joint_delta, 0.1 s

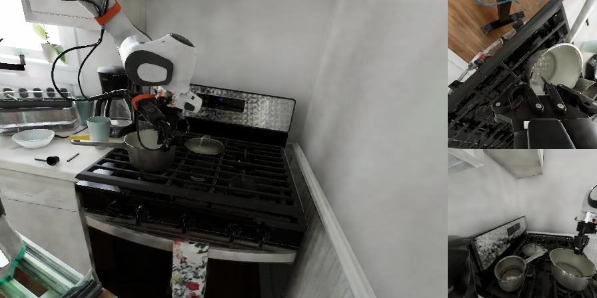R joints 8 -6 -32 -142 18 137 -14, 443 -141 143, 10 26 -96, 36 89 28, 37. Camera -111 -579 462, 85 33 -41, 41 -90 12

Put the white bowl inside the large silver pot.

R493389545463352441585499
